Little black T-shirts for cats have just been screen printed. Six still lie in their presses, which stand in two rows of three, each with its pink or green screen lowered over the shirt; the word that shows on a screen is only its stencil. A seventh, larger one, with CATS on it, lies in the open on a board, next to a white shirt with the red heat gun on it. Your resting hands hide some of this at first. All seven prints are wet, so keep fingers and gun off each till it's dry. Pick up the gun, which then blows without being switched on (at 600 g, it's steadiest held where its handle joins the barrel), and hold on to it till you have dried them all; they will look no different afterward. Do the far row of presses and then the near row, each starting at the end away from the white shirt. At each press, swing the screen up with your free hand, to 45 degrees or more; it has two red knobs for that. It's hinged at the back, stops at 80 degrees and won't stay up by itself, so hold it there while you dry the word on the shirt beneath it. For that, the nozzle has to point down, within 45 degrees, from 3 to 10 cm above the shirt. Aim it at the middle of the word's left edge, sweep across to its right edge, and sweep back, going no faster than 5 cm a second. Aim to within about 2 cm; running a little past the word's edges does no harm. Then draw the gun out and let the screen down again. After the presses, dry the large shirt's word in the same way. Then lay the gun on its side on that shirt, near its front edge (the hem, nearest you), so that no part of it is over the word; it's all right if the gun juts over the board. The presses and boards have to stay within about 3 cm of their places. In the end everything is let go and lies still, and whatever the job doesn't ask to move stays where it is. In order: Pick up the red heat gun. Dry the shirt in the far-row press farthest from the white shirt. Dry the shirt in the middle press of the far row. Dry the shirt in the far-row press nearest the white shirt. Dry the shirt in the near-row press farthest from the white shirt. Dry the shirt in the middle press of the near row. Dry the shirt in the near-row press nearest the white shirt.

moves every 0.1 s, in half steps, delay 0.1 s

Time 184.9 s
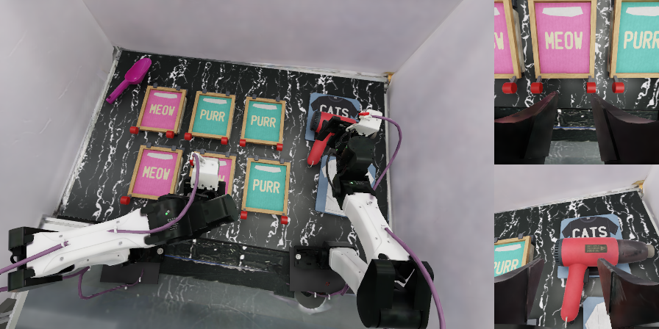C572 R572676340516524596597514480079 L475676281507579561599500489047

hold
hold
hold
hold
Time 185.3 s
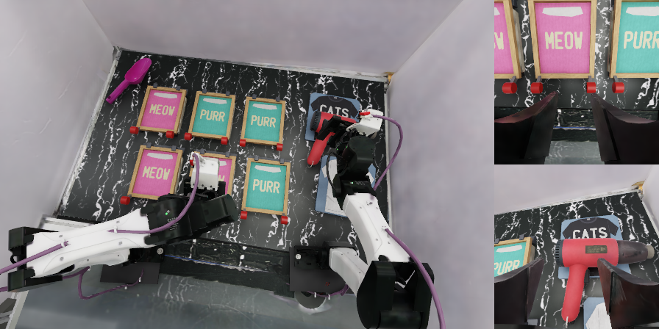C572 R572676340516524596597514480079 L475676281507579561599500489047

hold
hold
hold
hold
